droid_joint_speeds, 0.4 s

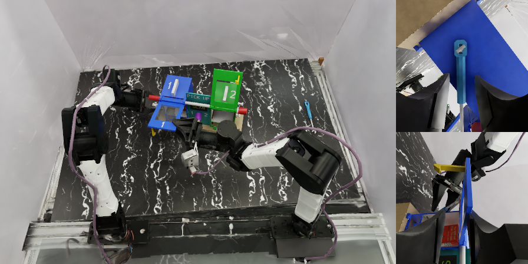R joints 48 103 45 58 -29 -80, 292 103 206, 22 98 0, 16 -3 99, 31. L joints 3 121 89 -35 50 -69, 452 179 124, 28 -75 -59, 77 -19 60, 33. Camera -184 18 967, 51 1 -86, -2 -100 -3

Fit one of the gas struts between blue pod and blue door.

[-0.05, -0.20, -0.09, -0.13, -0.05, 0.19, 0.67, 0.19, 0.03, 0.19, -0.38, 0.06, 0.27, 0.63]
